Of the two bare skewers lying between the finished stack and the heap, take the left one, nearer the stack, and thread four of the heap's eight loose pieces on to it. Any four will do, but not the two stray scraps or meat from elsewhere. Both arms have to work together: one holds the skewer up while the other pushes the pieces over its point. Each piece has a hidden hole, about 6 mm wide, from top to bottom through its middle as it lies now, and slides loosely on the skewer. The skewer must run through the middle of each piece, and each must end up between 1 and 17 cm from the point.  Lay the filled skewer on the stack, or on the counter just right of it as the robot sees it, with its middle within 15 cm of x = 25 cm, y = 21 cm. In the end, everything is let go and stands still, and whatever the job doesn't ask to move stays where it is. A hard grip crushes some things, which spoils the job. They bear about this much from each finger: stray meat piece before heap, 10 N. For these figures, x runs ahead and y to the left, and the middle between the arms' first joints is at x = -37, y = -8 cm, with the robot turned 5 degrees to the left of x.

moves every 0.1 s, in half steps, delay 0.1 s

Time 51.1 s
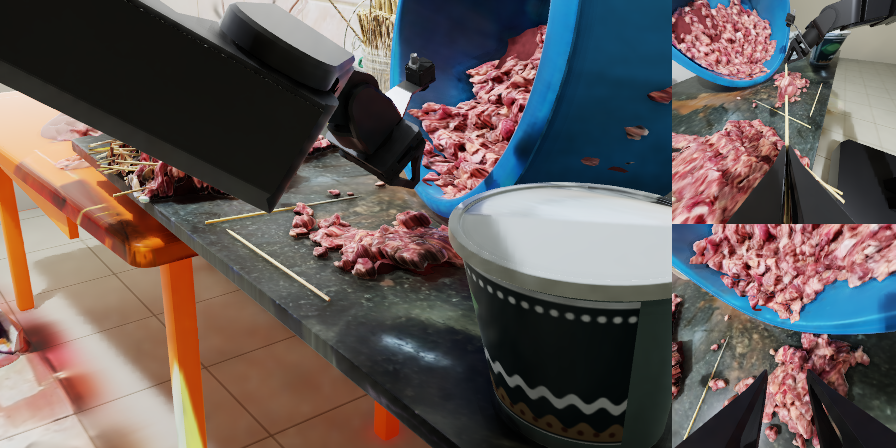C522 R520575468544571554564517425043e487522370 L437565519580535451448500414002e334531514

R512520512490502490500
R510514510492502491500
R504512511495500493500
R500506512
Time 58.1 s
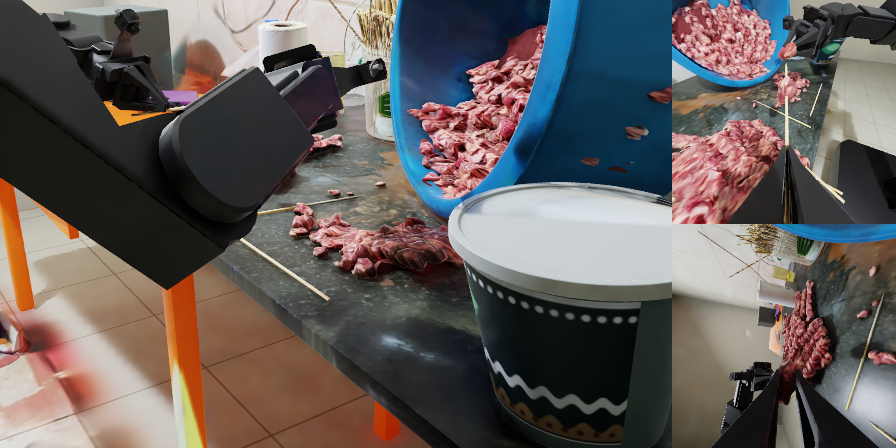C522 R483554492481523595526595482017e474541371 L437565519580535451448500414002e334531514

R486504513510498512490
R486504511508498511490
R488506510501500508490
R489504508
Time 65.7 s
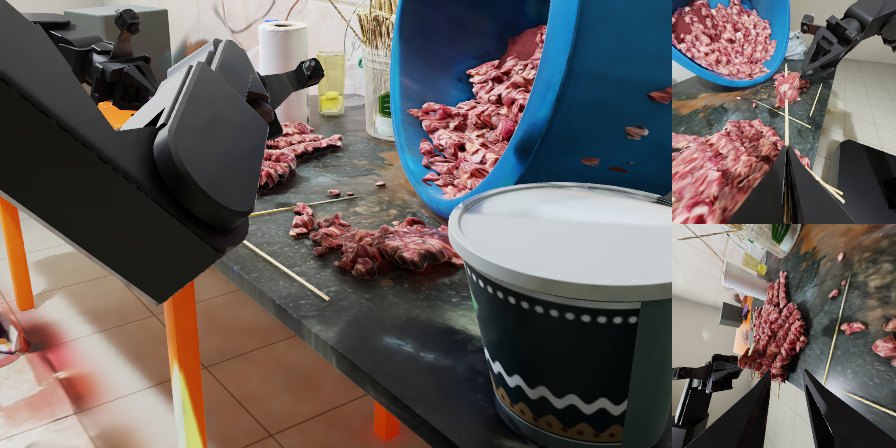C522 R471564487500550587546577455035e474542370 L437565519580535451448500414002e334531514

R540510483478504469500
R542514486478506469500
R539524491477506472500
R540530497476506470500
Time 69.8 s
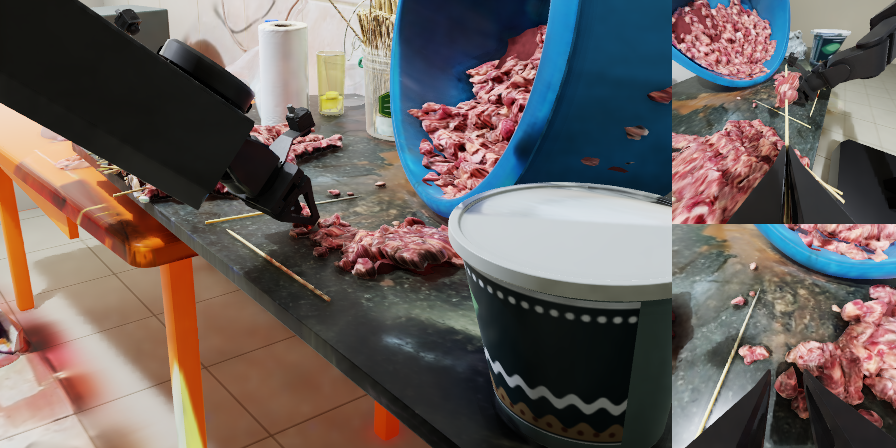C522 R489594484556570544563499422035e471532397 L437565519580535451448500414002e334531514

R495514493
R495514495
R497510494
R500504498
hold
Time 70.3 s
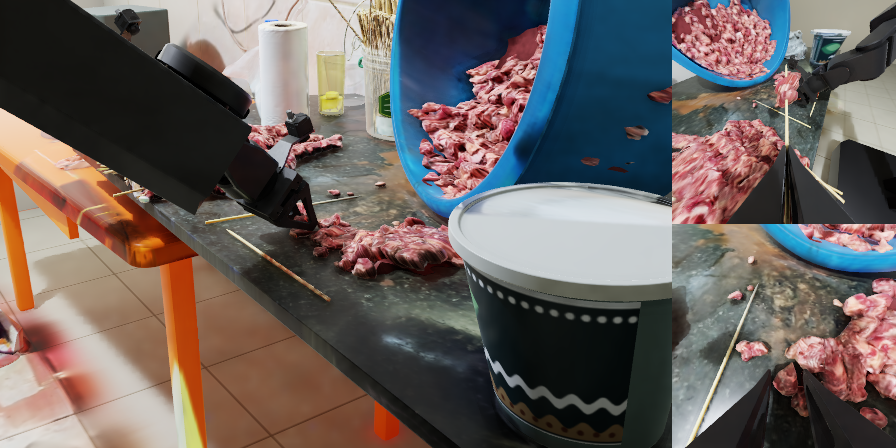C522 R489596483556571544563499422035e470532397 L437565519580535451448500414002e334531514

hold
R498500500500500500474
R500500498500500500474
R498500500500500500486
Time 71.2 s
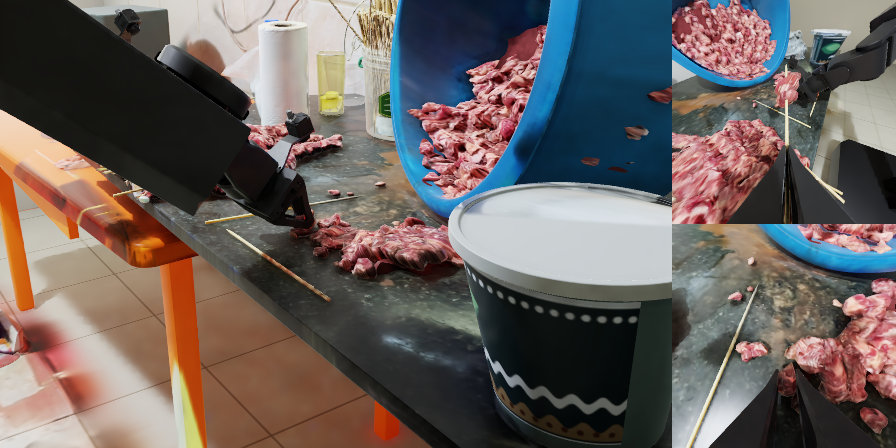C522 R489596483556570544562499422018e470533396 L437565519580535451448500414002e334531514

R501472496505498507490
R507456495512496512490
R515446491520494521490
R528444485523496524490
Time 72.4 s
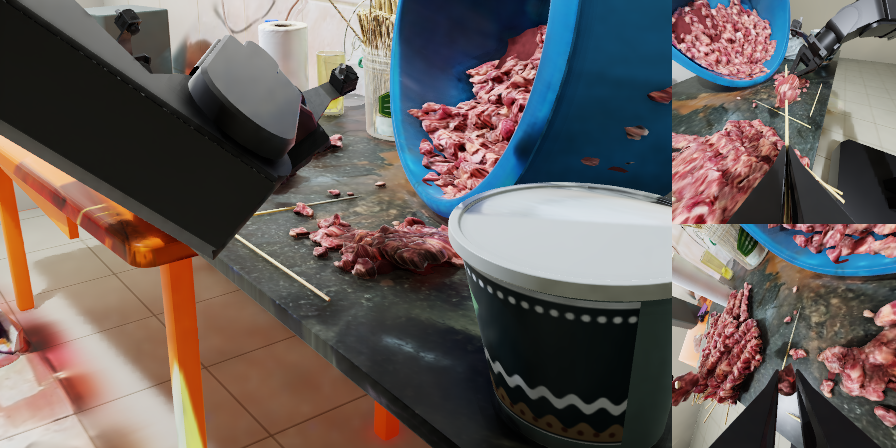C522 R487572485514562578559558443018e480533373 L437565519580535451448500414002e334531514

R512456500525496526490
R516462499523498526490
R516470501521498529490
R515472503521498529490
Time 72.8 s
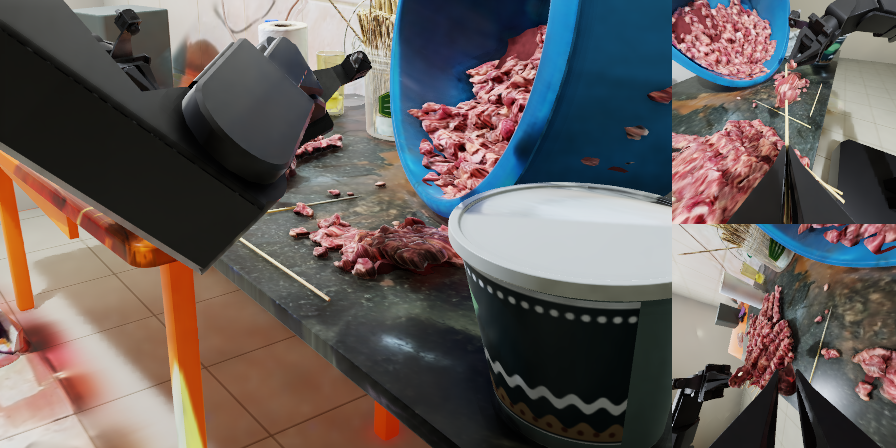C522 R485562488497547588548578460018e479535369 L437565519580535451448500414002e334531514

R506474511521498529490
R497478519521496529490
R483484528521494529490
R477490529521494527490
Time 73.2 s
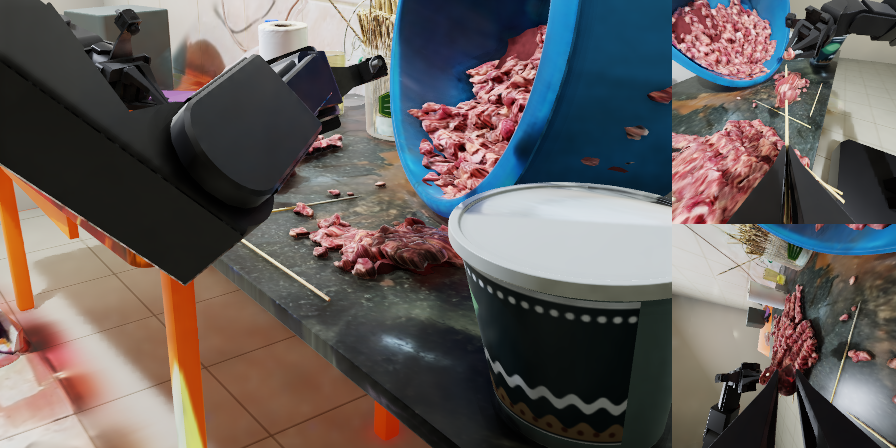C522 R484556490485530594533591476018e477538369 L437565519580535451448500414002e334531514

R487500517511498518490
R494508511509500515490
R492502510511498516490
R494506509506498513490
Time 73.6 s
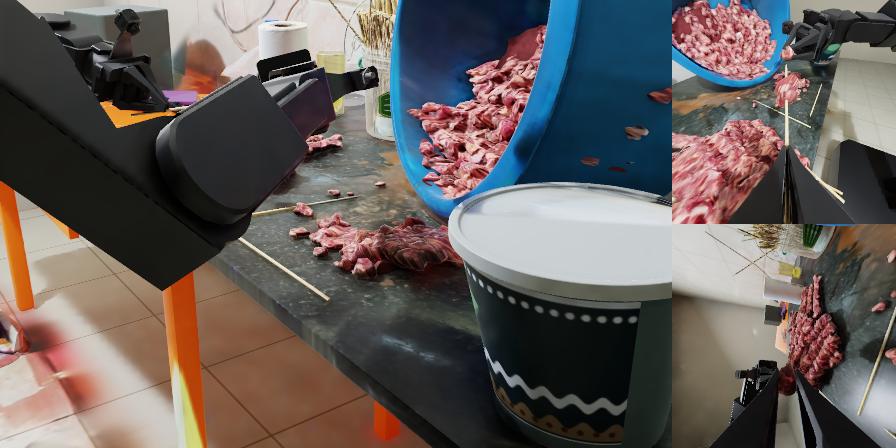C522 R480554494479518596522597487018e474542372 L437565519580535451448500414002e334531514

R491508508
R495504507
R491502508e487512506
R485502509e485514509
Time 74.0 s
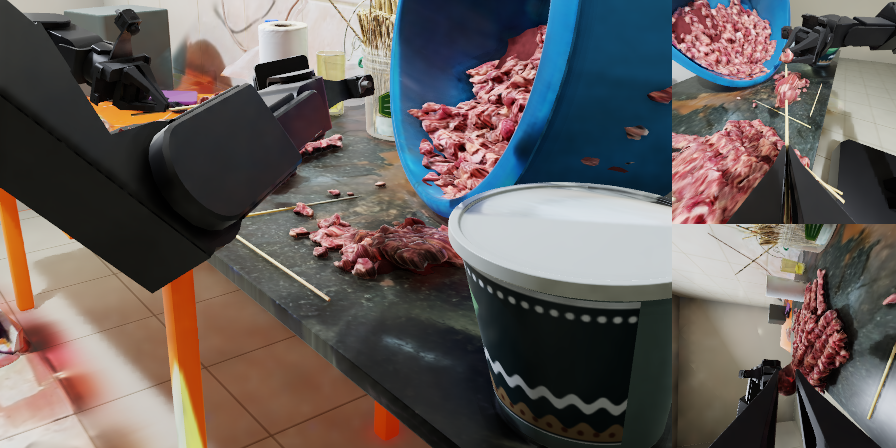C522 R479555496478515596519598489018e472543374 L437565519580535451448500414002e334531514

R485502509
R493500505
R498498502
hold
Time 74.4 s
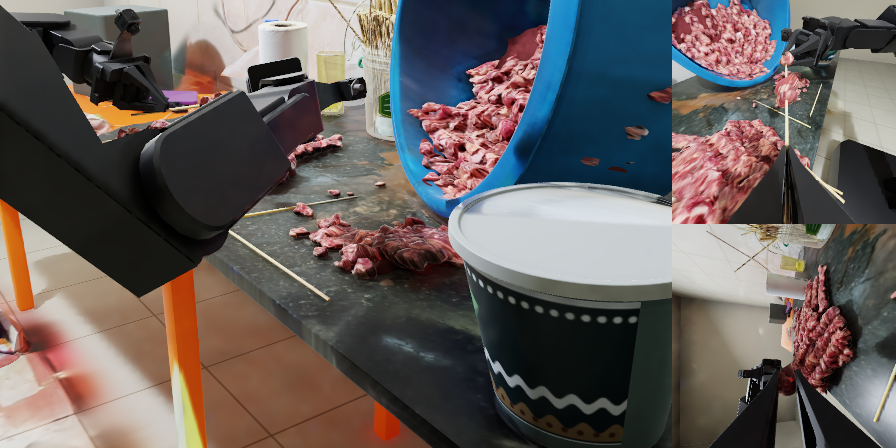C522 R477556497477515596518598489018e470545375 L437565519580535451448500414002e334531514

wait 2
R495498505
R491500508
R486500511
R486502511
R485504509
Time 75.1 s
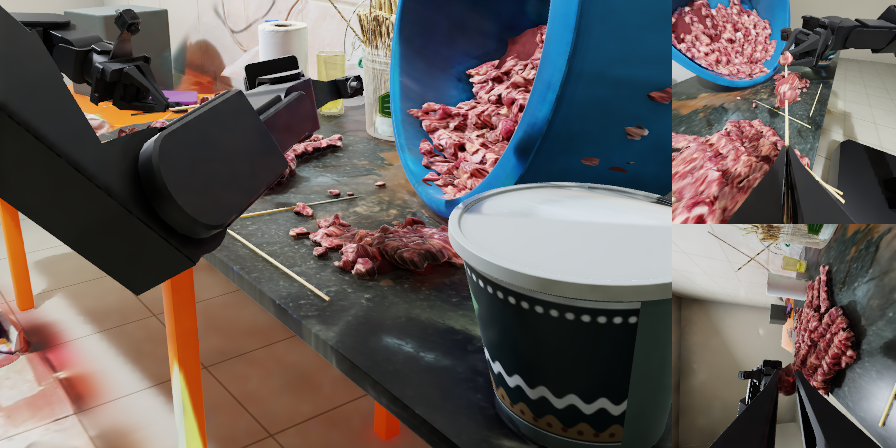C522 R475555498478514597518598490018e469545376 L437565519580535451448500414002e334531514

R483506507
R481508507
R483506507
R485504507
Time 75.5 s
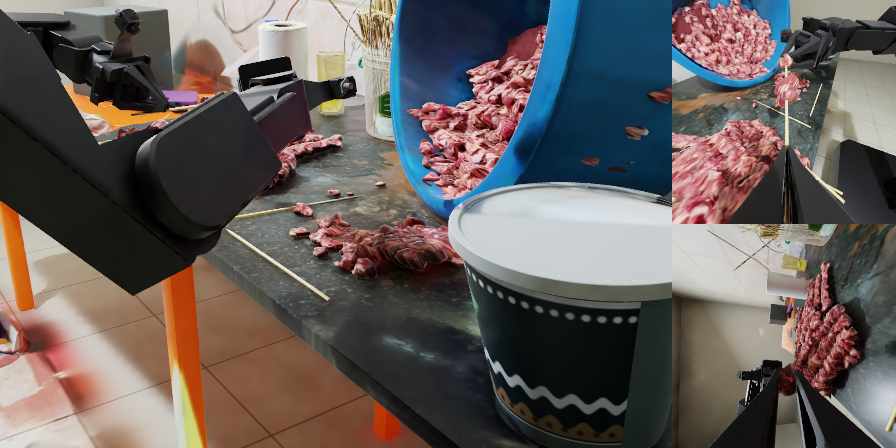C522 R473556500478514597518598490018e468546377 L437565519580535451448500414002e334531514

R485504509
R481506509
R477506510
R475506511
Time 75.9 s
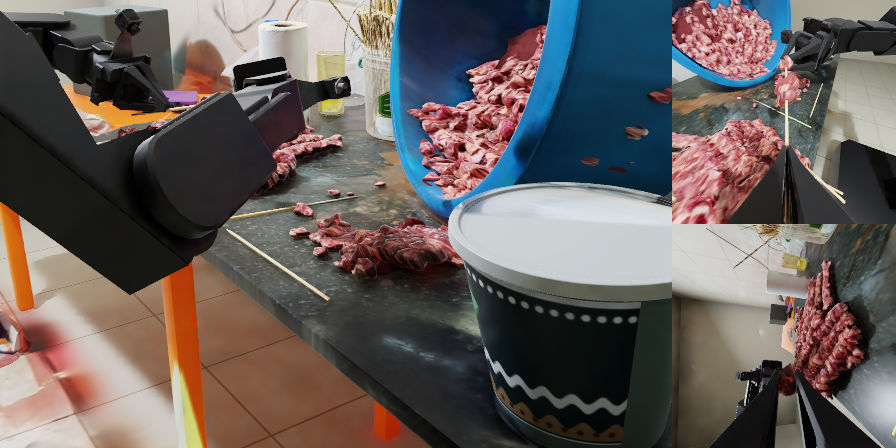C522 R472556501479514597518598490018e467546378 L437565519580535452449500414002e334531514

R479504510
R483504507
R485504509
R481506509
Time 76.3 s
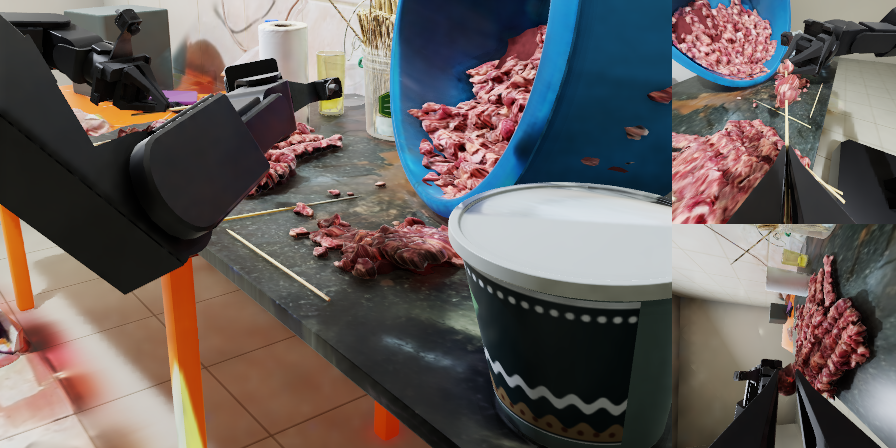C522 R469557502478514597518598490018e466547379 L437565519580535452449500414002e334531514

R477506510
R479506510
R483506509
R491504506
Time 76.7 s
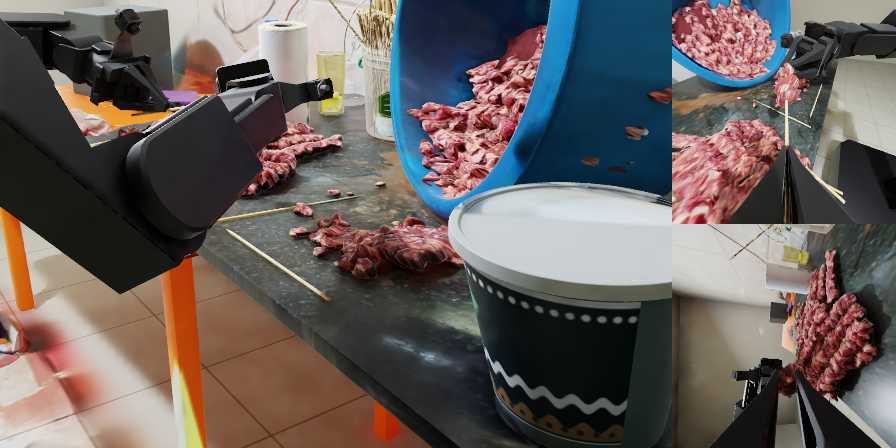C522 R466557504478514597518598490018e465548381 L437565519580535452448500414002e334531514

R492504503
R496504501
R496502501
R496502501
R496502501
R496502501
hold
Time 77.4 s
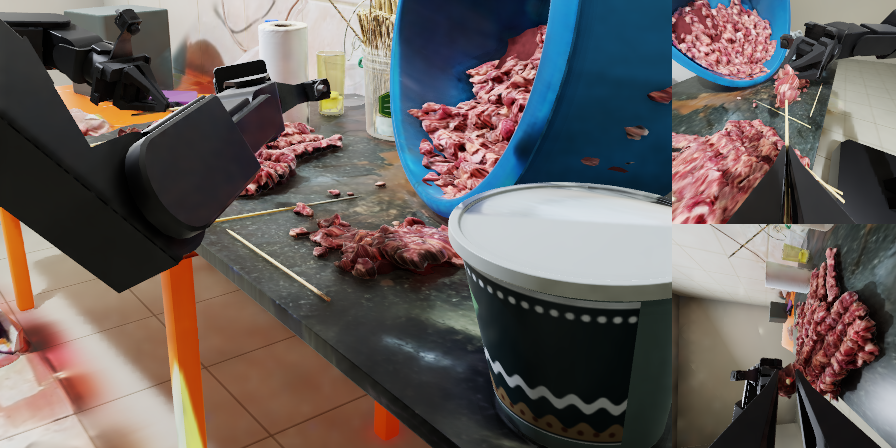C522 R465558504478514597518598490018e465548381 L437565519580535452448500414002e334531514

hold
hold
R500500500500500500515
R500500500500500500515
R500500500500500500512
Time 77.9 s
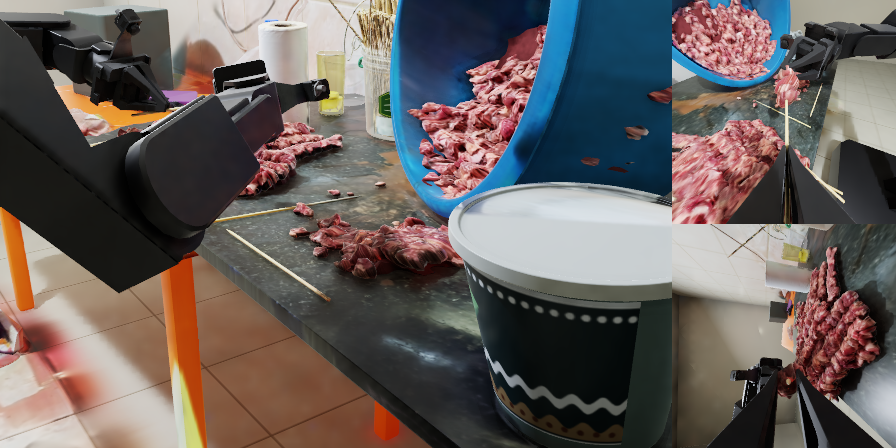C522 R465558504478514596518598490025e465548381 L437565519580535452448500414002e334531514

hold
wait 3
R503498483
R508496466
R514490441502500500504
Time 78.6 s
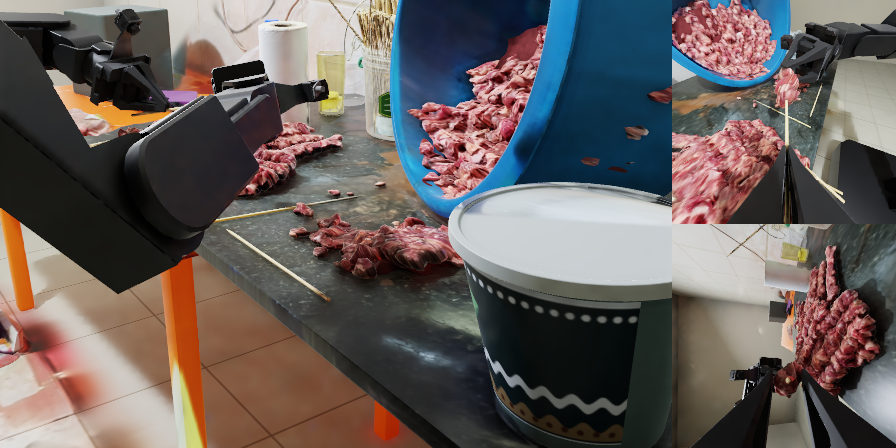C522 R464558504477514596518598490031e465548380 L437565519580535452448500414002e334531514

R530490419
R532488417
R527480422 L506500497500494502499
R521476423 L511500496500488502499
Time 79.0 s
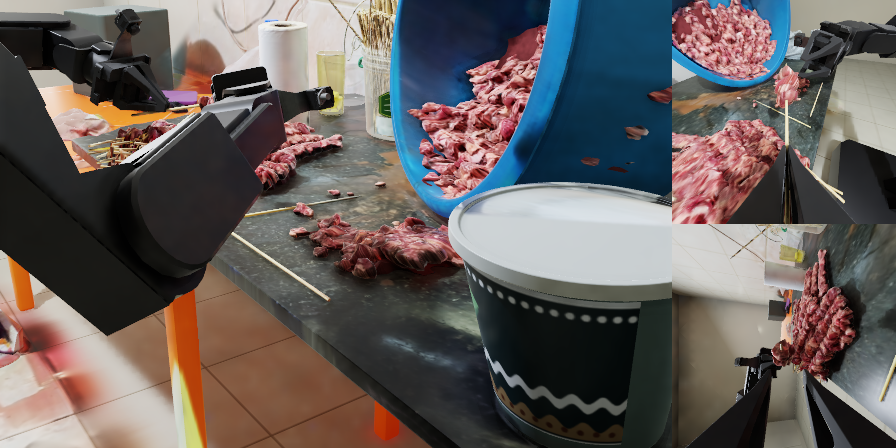C522 R467558491477515596518598489035e467550368 L437565520581536453449500414002e334531514

R523478423 L509500484500490502499
R526482420500502498505 L512510476499486504499
R526480420500502498505 L524508473499480504499
R523476423 L527502467498482502499
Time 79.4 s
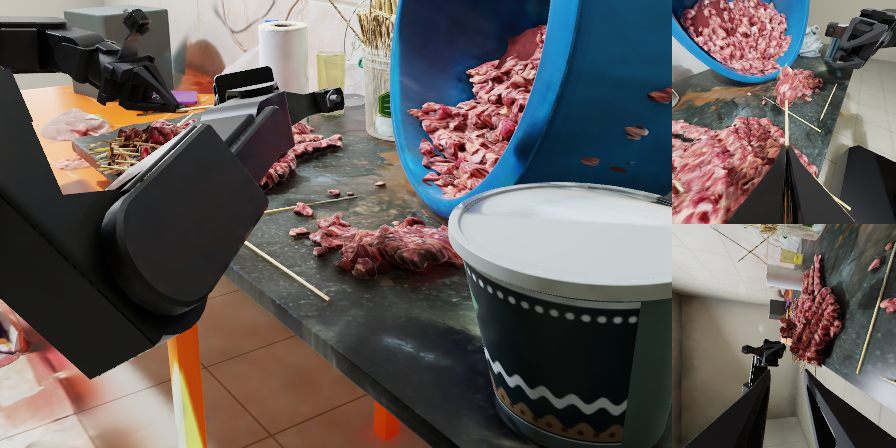C522 R470555477477515596518598489038e468550355 L441565521585539464461499408002e332533513

R525476422e493500428 L533502457498482500499
R525474422e490500431 L535506457496480501499
R525472426 L533506457496482501499
R530468428 L533508459496482503499
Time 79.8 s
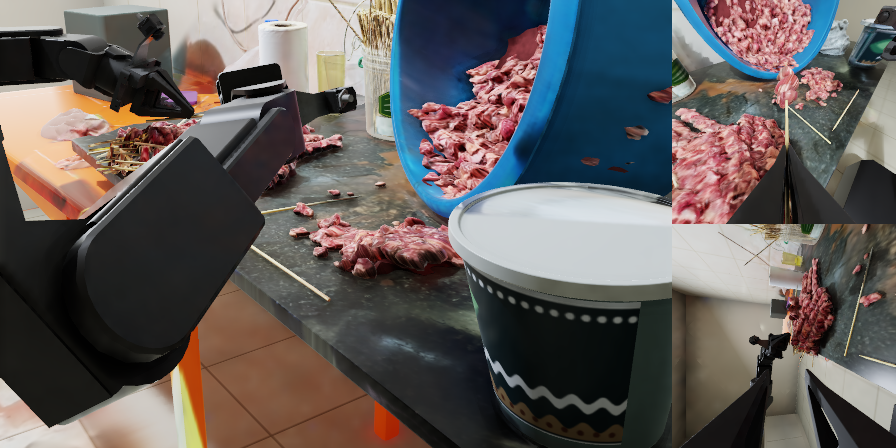C522 R473552464477515596517598489039e467550342 L447567517588542479478498402002e331539508

R534462429 L532508464498480502499
R534460431e492488445 L530510464498480502499
R529468446e487498460 L534518461498476502499
R523470461 L540524462498470502499
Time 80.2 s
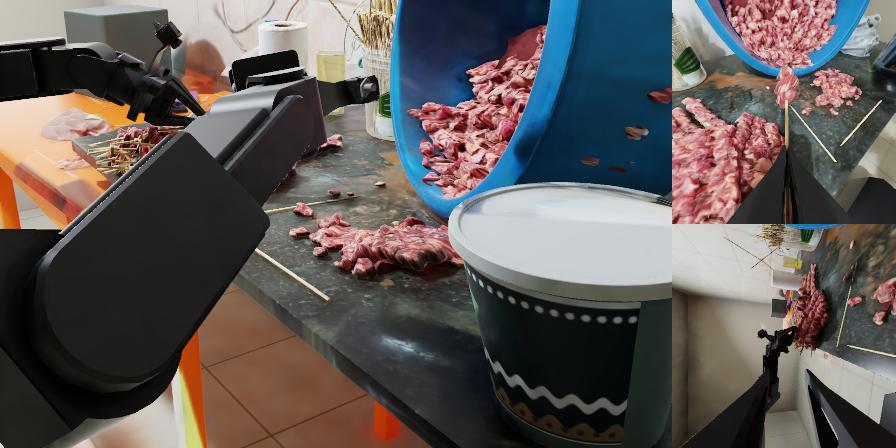C522 R478546452477515596517598489039e467547332 L453570514589546496496498400002e335547502

R516482477 L542530454494470503499
R514488485 L542534452495470505499
R506492491e488512500 L537540459497470505499
R505494493e484516503 L533546457495470505499
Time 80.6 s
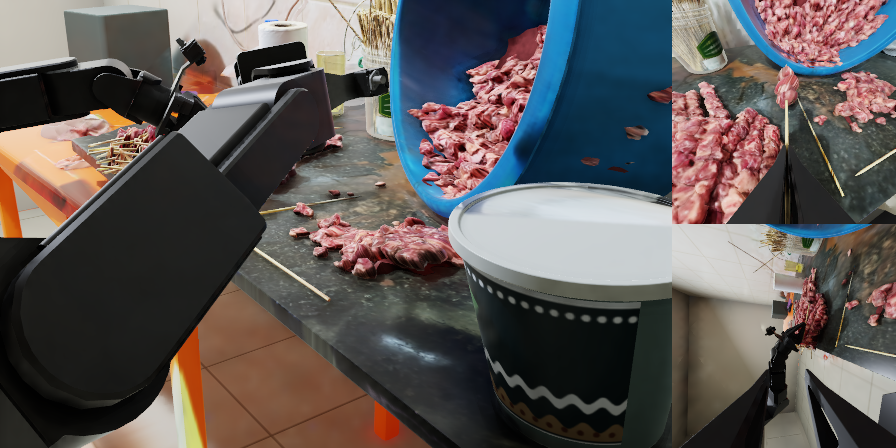C522 R480544449477515596518598488039e466547330 L461575511585549519522499402002e343557491

R506490497 L526558463495468507499
R498490500 L523564467496468509499
R500494500 L515574471494474509499
R500496498e487514506 L512578476493480507499
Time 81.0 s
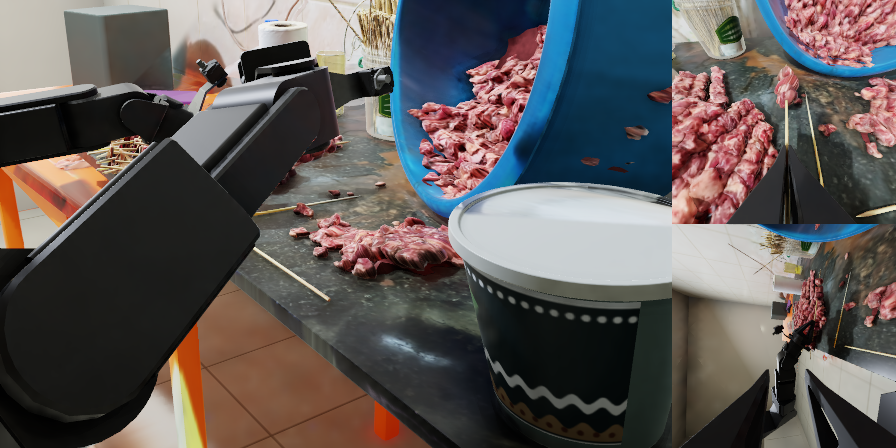C522 R481544448479515596518598489039e464549330 L467582507577551538545500410002e353565480

R504498497e485516509 L503570485497488507499
R502494502 L498564486497496507499
L494546491
R500504498 L492536491
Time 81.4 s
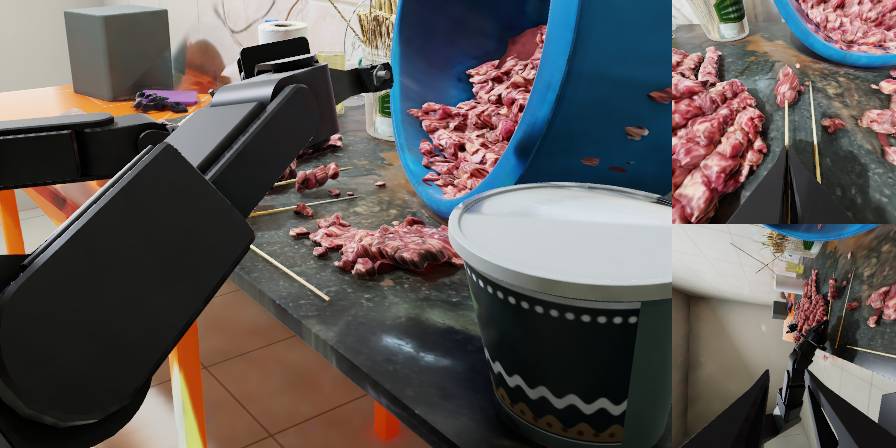C522 R480543448478514596518598489039e463550331 L469592506573553543551500414002e358567474

R500504498 L494524489
L496518487
L496516487
L496516487
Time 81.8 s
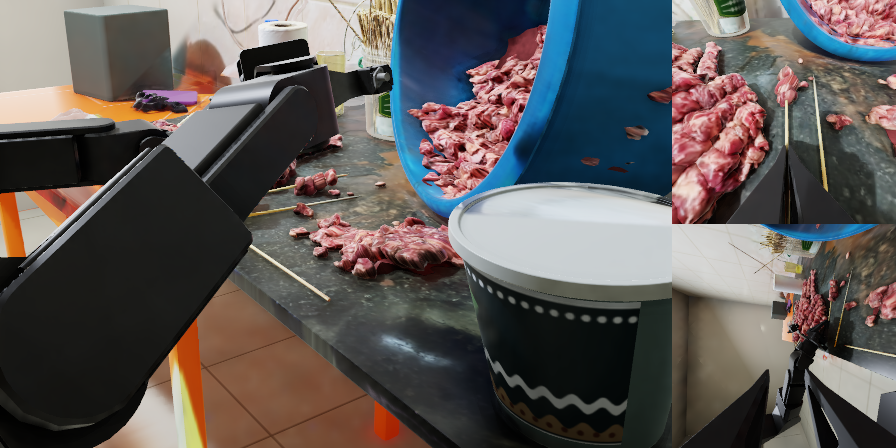C522 R480543448478515596518598489039e462550330 L468594506572553544552500414002e358567474

L496514491
L499508496
L500504498500502500521
L500502498500502500521
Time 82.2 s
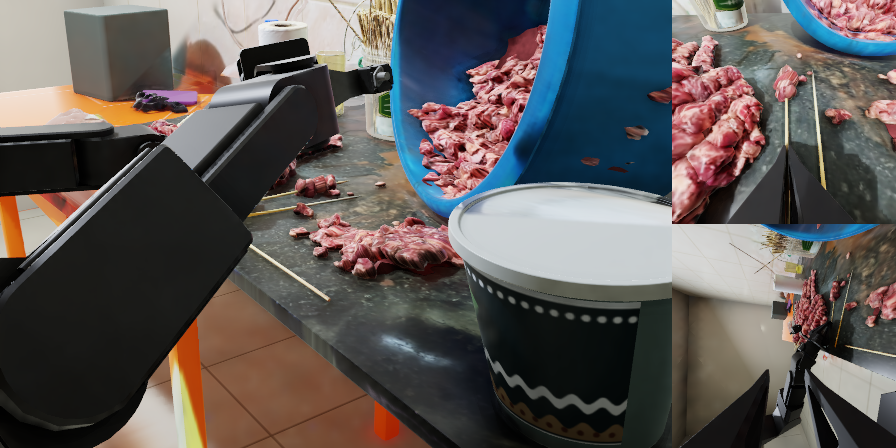C522 R480543448478515596518598489039e462551331 L468595505572554543551500414004e357567473

L498502500500500502516
hold
hold
hold
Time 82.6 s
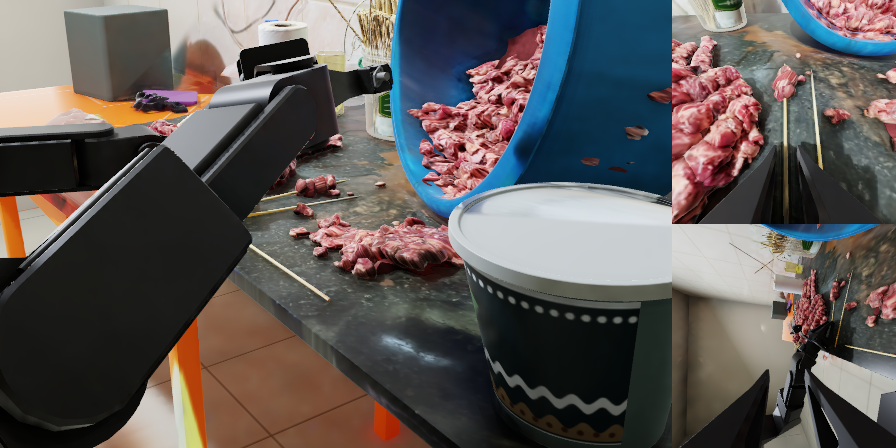C522 R480543448478515596518598489039e462551331 L468595505572554543551500414022e357567473

hold
L498484500
L496468499
L489444494501500496508
Re491510506 L484432491503500493508
Re489512508 L479438496503500495505
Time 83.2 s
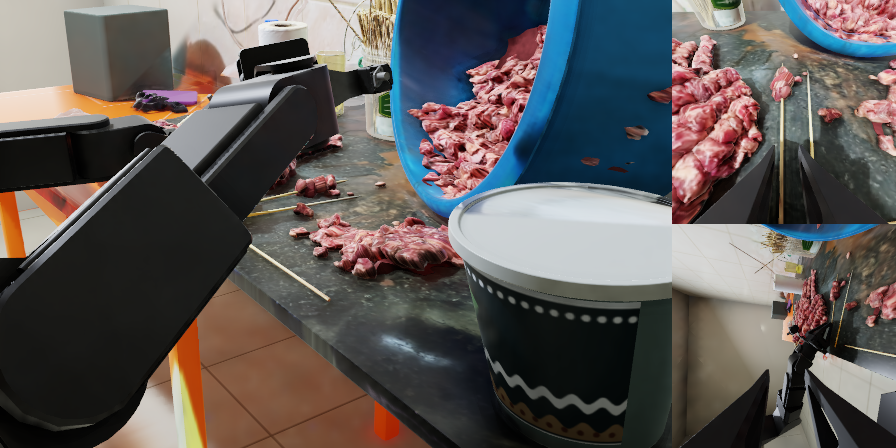C522 R480543448478515596518598489039e462551331 L467591502572556542551499414027e357568473

L480448502
L484454503
L488460502
L491474504
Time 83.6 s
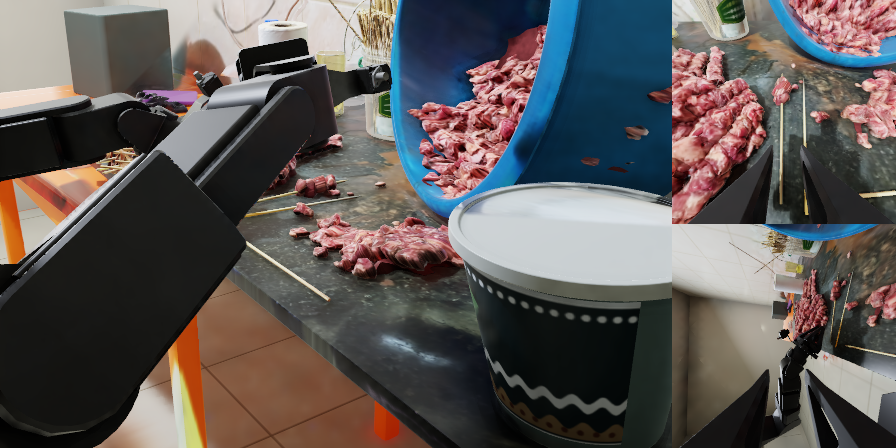C522 R480543448478515596518598489039e461552332 L464584501572556542551499414029e354568473

L491476506
L487480506
L485478505
L487476504
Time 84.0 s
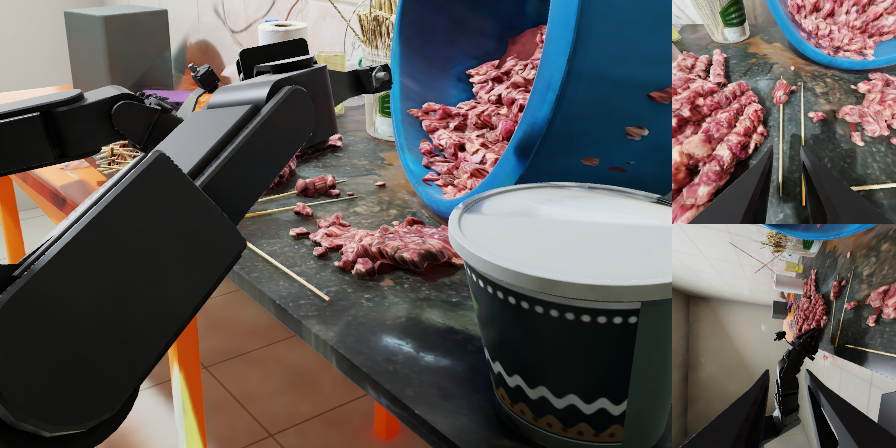C522 R480543448478515596518598489039e461552332 L463582500572556541551498414029e353568473

L487476504
L491478506
L491484508
L494488509
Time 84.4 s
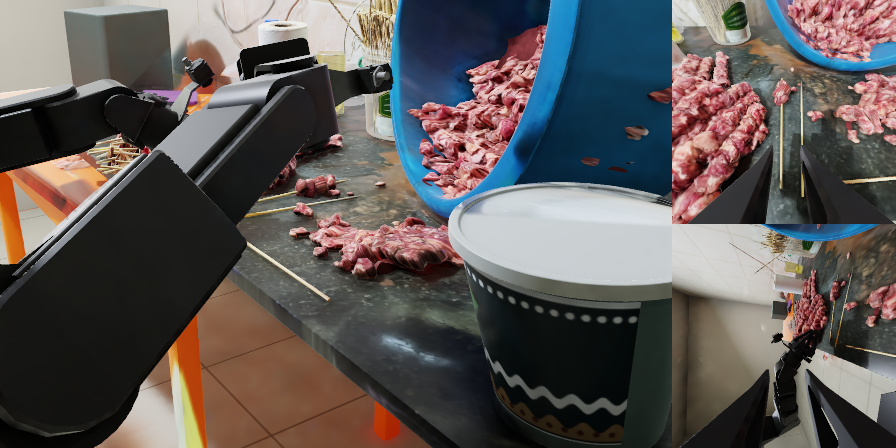C522 R480543448478515596518598489039e461552332 L461580499572555541551498414029e351568473

L496490509
L496490511
L496490511
L497492507
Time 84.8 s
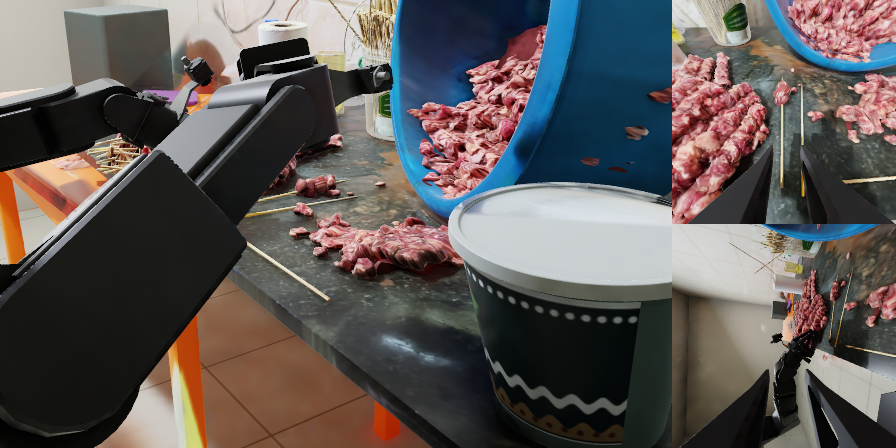C522 R480543448478515596518598489039e461552332 L461579499572555542551499414029e351568473

L498494502
hold
hold
hold
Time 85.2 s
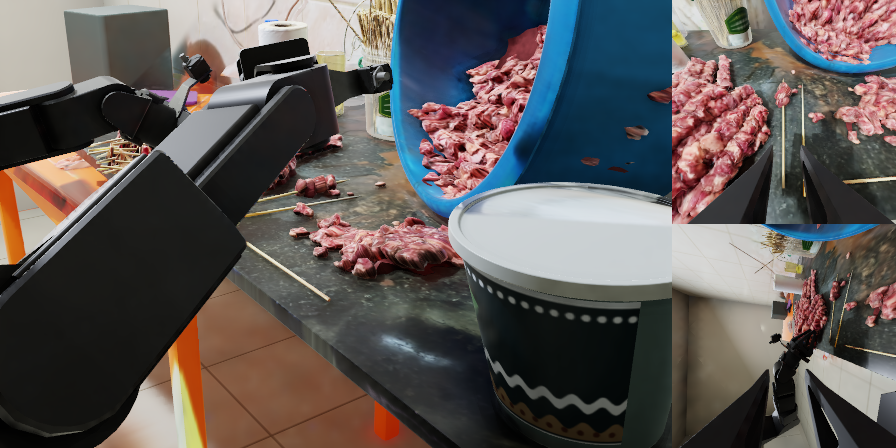C522 R480543448478515596518598489039e461552332 L461578500573554542551499414029e351568474

hold
hold
hold
hold
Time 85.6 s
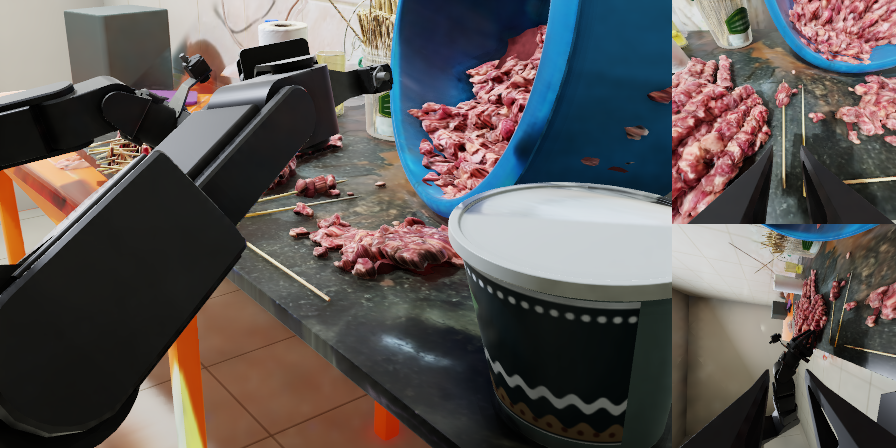C522 R480543448478515596518598489039e461552332 L461578500573554542551499414029e351568474

hold
hold
hold
hold
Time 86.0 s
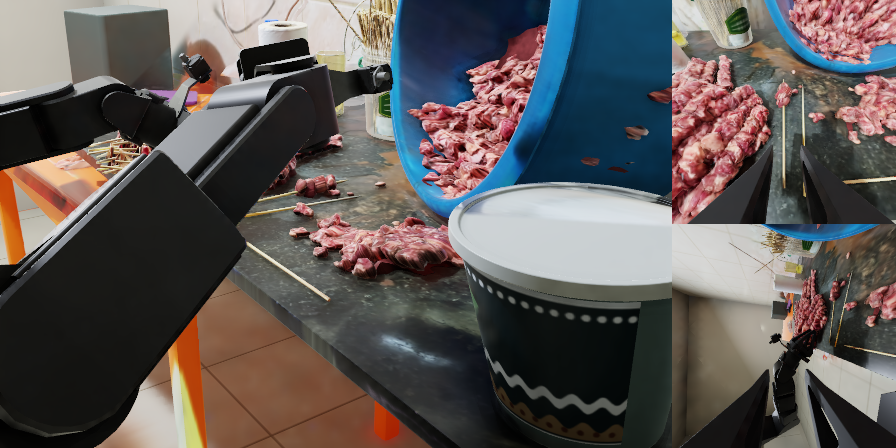C522 R480543448478515596518598489039e461552332 L461578500573554542551499414029e351568474

hold
hold
hold
hold
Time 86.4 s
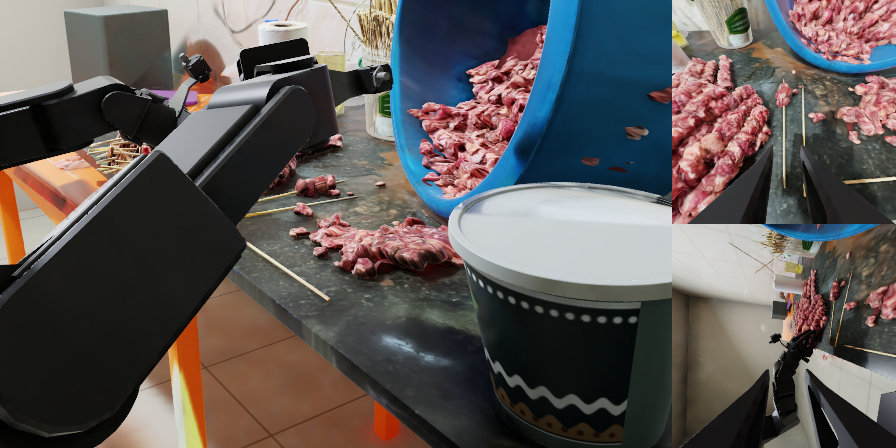C522 R480543448478515596518598489039e461552332 L461578500573554542551499414029e351568474

done
